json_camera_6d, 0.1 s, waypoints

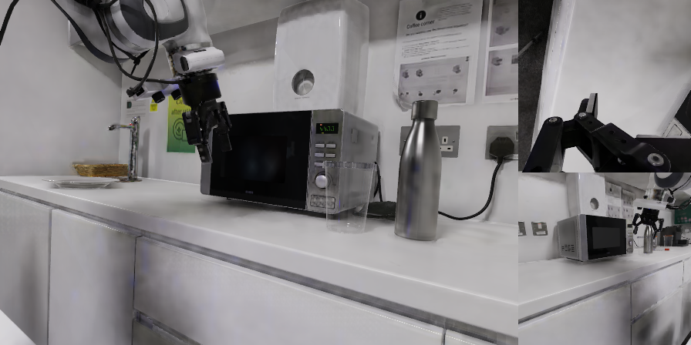R -84 -30 638, 21 94 27, 31 -33 89, 88. Camera 131, 5 -100 -4
{"arm": {"position": [-0.084, -0.030, 0.638], "rotation": [-0.928, 0.104, 0.358, 0.308, -0.330, 0.893], "gripper": 0.088}}

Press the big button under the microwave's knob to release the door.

{"arm": {"position": [-0.018, -0.031, 0.665], "rotation": [-0.589, -0.157, 0.793, 0.685, -0.617, 0.387], "gripper": 0.088}}
